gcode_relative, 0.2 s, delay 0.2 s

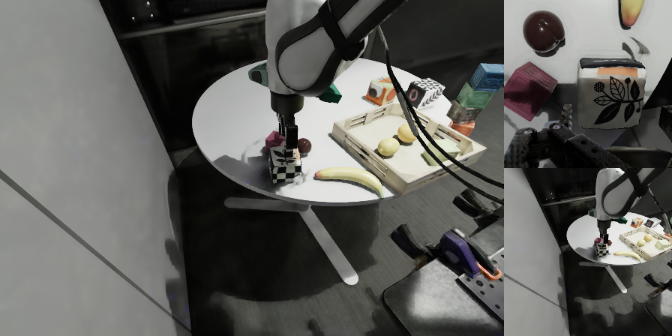R 568 268 111, 0 0 -100, -94 35 0, 86. Camera 141 525 527, 66 -25 -71, -41 -91 -7

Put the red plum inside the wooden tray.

G91 G1 X10.7 Y-14.7 Z-1.8 A0.1 B0.0 C0.1 S86.5
